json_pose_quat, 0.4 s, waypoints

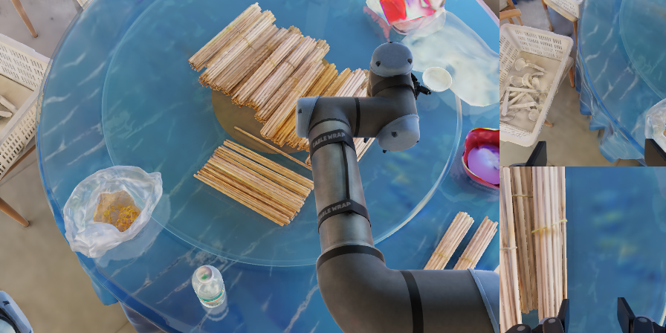R 675 -430 128, -2 -13 -99, -44 -89 13, 48. L 374 455 405, 49 3 -87, 0 -100 -3, 88. Camera 61 -241 1223, 41 8 -91, 19 -98 0
{"right": {"position": [0.675, -0.430, 0.128], "rotation": [0.066, 0.972, -0.223, 0.004], "gripper": 0.048}, "left": {"position": [0.374, 0.455, 0.405], "rotation": [0.014, -0.967, 0.002, -0.255], "gripper": 0.088}}

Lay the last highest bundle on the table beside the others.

{"right": {"position": [0.786, -0.323, 0.124], "rotation": [0.088, 0.971, -0.221, 0.004]}}
